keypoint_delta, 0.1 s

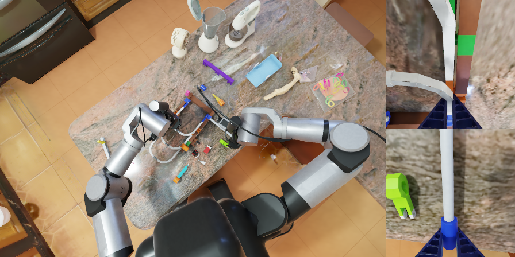R 209 933 106, 1 100 -2, 63 1 77, 16. L -85 911 216, 18 96 23, -78 0 62, 8. Camera 960, 0 99 17, 100 0 0

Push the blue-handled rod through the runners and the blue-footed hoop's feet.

R495500504510500512490500488 L500500500506500495494500505
